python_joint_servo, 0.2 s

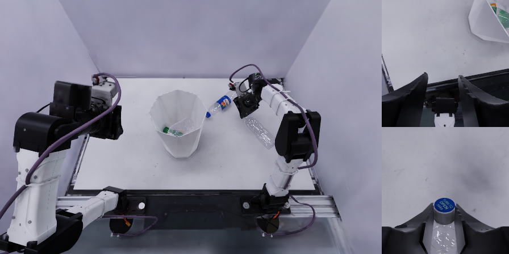R joints 5 112 92 -53 -10 -31, 410 -255 107, 27 20 -94, 60 -80 1, 29. L joints -13 63 97 -85 -1 -1, 192 261 344, 63 -13 -77, -21 -98 -1, 47. Camera -111 9 854, 51 0 -86, 0 -100 0
right.servo_j([0.092, 1.957, 1.612, -0.933, -0.172, -0.534])
right.gripper.move(0.029)
left.servo_j([-0.236, 1.096, 1.698, -1.479, -0.009, -0.011])
left.gripper.move(0.047)

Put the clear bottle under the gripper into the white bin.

right.servo_j([0.093, 1.954, 1.614, -0.929, -0.170, -0.540])
right.gripper.move(0.000)
